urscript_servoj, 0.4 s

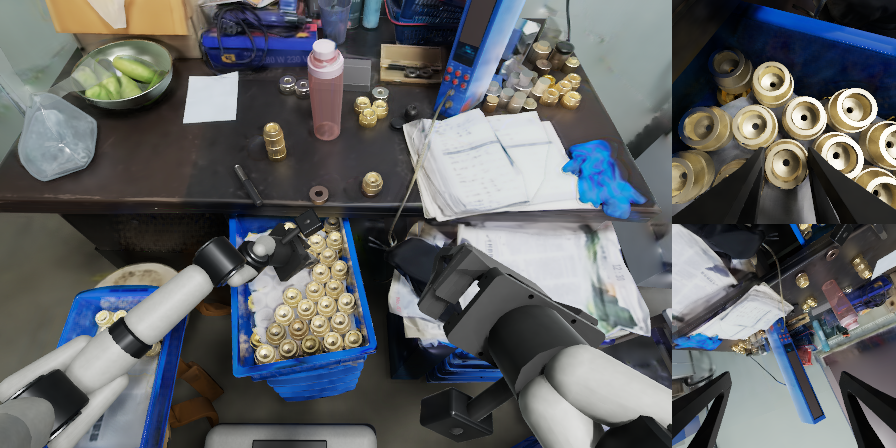R joints 45 68 126 -142 27 -40 -88, 275 -263 287, 77 -2 -63, 33 86 38, 89. L joints -20 18 -41 -99 6 50 -28, 495 -69 -98, 31 -58 -75, -88 -47 0, 34. Camera 139 -118 619, 52 -1 -86, -1 -100 1
servoj([0.7898, 1.1895, 2.1921, -2.4811, 0.4682, -0.7049, -1.5310]) # right
rq_move(2) # right
servoj([-0.3558, 0.3104, -0.7197, -1.7326, 0.1071, 0.8760, -0.4818]) # left
rq_move(158) # left

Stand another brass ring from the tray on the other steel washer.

servoj([-0.3931, 0.3298, -0.7014, -1.8349, 0.1466, 0.9930, -0.4788]) # left
rq_move(204) # left
